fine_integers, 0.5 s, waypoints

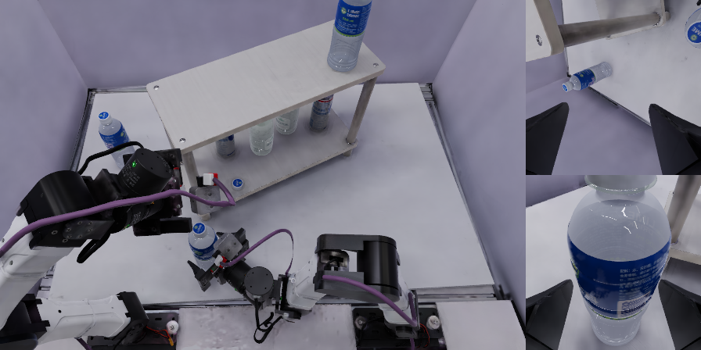R 160 138 91, 67 74 -1, 74 -67 1, 88. L 182 198 345, 64 -24 -73, -76 -11 -64, 82. Camera -169 14 942, 53 -1 -85, -2 -100 0
15972,13834,9092,-17394,-7824,-17238,8756,18218,19794,34473,-19119,18635,-9674,8177

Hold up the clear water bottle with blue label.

15928,13830,8958,-17272,-7812,-17224,8790,17998,19891,34659,-19099,18721,-9748,8222
